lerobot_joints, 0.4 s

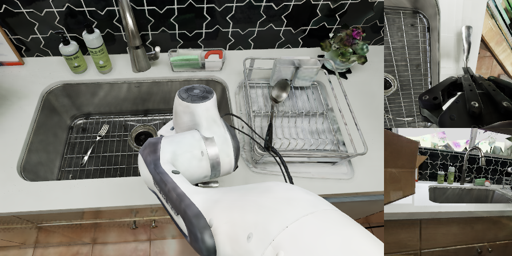R joints -15 -22 -19 -150 -2 121 -78, 306 -192 46, -10 14 -99, -71 68 17, 4. Camera 154 -13 741, 33 -40 -86, -76 -65 1
{"j1.pos": -15.0, "j2.pos": -21.6, "j3.pos": -19.2, "j4.pos": -149.7, "j5.pos": -2.1, "j6.pos": 121.0, "j7.pos": -78.0, "grip.pos": 5}

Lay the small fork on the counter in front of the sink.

{"j1.pos": -15.6, "j2.pos": -18.7, "j3.pos": -18.9, "j4.pos": -150.0, "j5.pos": -3.4, "j6.pos": 124.2, "j7.pos": -76.1, "grip.pos": 0}
